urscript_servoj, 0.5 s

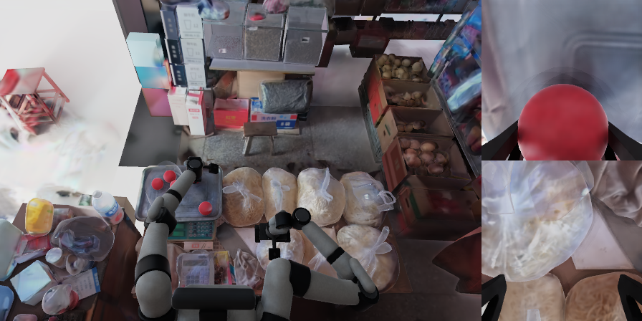R joints -3 74 -6 -142 -25 -51 -92, 307 -188 175, 2 -2 -100, -1 100 -2, 89. L joints -56 6 -46 -44 -38 28 -74, 617 158 144, 9 14 -99, -99 -6 -10, 55. Camera -122 -46 1345, 57 -1 -82, 1 -100 2
servoj([-0.0606, 1.2939, -0.0977, -2.4852, -0.4292, -0.8953, -1.6090]) # right
rq_move(2) # right
servoj([-0.9846, 0.1130, -0.8079, -0.7722, -0.6567, 0.4845, -1.2902]) # left
rq_move(99) # left

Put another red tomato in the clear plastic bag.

servoj([-1.0692, 0.1841, -0.8782, -0.8936, -0.5705, 0.5564, -1.3551]) # left
rq_move(106) # left
